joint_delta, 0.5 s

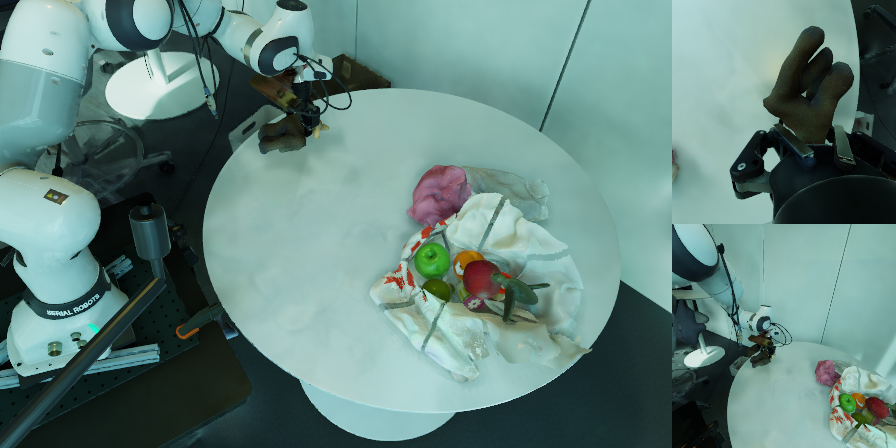R joints 44 49 -17 -90 18 137 3, 602 343 73, 0 0 -100, -28 96 0, 69. Camera 172 -672 999, 30 56 -77, 88 -47 0

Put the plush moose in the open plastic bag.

R489475492472502502479461
